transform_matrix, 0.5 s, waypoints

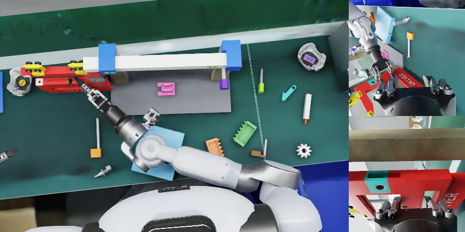R 440 237 139, 76 65 0, 0 0 -100, 44. L 252 427 179, 41 -71 -56, 0 62 -79, 56. Camera 120 -3 1273, 17 -2 -99, -11 -99 0
right matrix: 0.647 0.003 0.763 0.440 -0.763 -0.002 0.647 0.237 0.004 -1.000 0.001 0.139; gripper: 0.044
left matrix: -0.910 -0.004 0.415 0.252 -0.328 0.618 -0.714 0.427 -0.254 -0.786 -0.564 0.179; gripper: 0.056

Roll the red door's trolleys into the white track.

right matrix: 0.647 0.005 0.763 0.439 -0.763 -0.001 0.647 0.222 0.004 -1.000 0.003 0.140; gripper: 0.000
left matrix: -0.910 -0.003 0.415 0.253 -0.327 0.619 -0.714 0.427 -0.254 -0.786 -0.564 0.179; gripper: 0.057
